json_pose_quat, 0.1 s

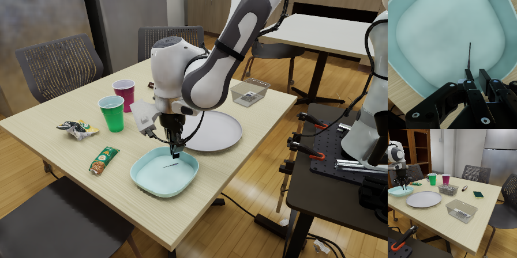R 533 248 54, 1 -2 -100, 73 -68 2, 16. Camera 215 790 583, 35 -74 -58, -91 -42 -1
{"arm": {"position": [0.533, 0.248, 0.054], "rotation": [0.009, 0.916, 0.401, -0.001], "gripper": 0.016}}

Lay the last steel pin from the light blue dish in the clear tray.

{"arm": {"position": [0.536, 0.255, 0.034], "rotation": [0.000, 0.921, 0.389, -0.001], "gripper": 0.015}}
